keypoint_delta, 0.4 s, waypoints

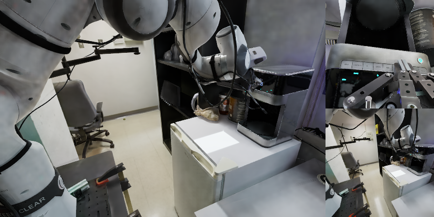R 399 254 721, 54 76 36, -55 0 83, 0. Camera 528, -3 41 91, 100 7 0

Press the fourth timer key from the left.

R494503497498501498498501498
